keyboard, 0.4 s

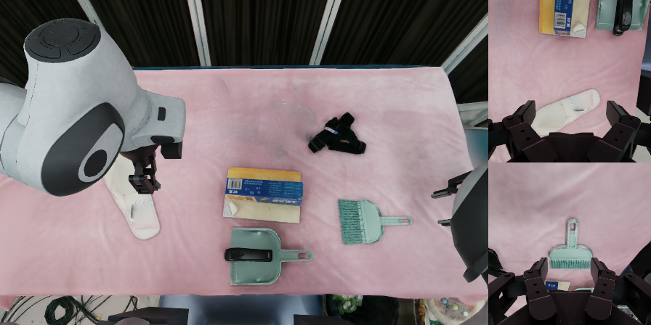R 461 717 165, -58 81 -1, 2 0 -100, 54. L -176 557 218, 0 100 -1, 1 -1 -100, 85. Camera 834, -1 93 37, 100 1 0

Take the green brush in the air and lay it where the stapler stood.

R> r13 w1
